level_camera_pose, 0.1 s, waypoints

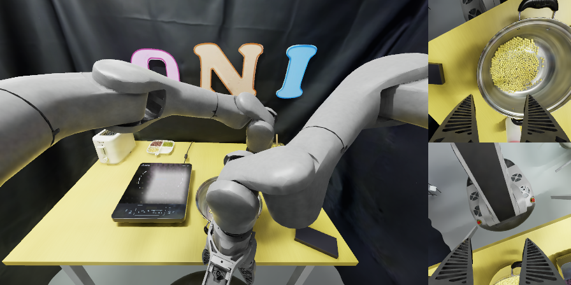R 55 507 217, 4 99 12, -93 0 37, 107. L 166 509 497, 10 96 25, -93 0 37, 107. Base. Camera 654, 2 51 86, 100 -4 0
R514627304504599512407500537107 L542627374510596525407500537107 B500500500

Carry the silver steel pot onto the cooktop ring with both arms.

R514627304504599511408499539108 L541627374510596525407500537109 B510502500
